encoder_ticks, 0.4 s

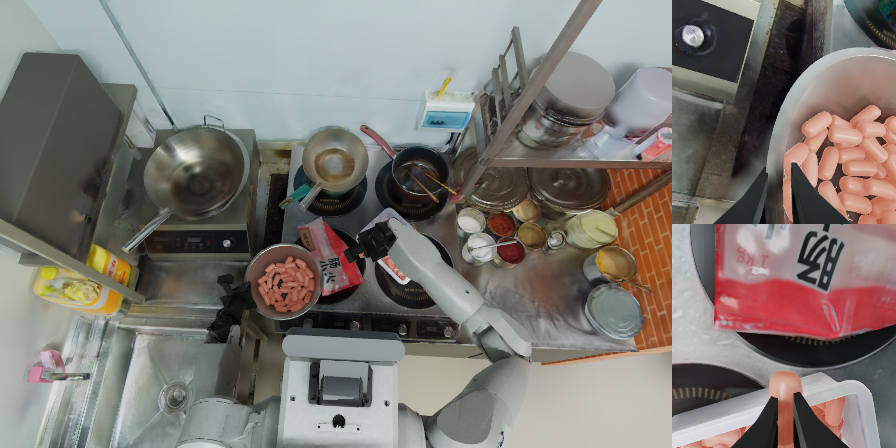R joints -36 -37 54 97 29 -13 82, 531 -73 129, -1 25 -97, 84 52 12, 8. L joints -34 15 8 -122 45 34 -13, 404 310 96, 80 -8 -60, 17 -92 35, 13. Camera 76 18 1408, 40 1 -92, 6 -100 2
1639,1631,2660,3155,2376,1899,2984,8,1661,2224,2139,659,2563,2435,1904,13

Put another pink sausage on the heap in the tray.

1610,1576,2648,3033,2341,2025,2954,4,1661,2224,2139,659,2563,2435,1904,8
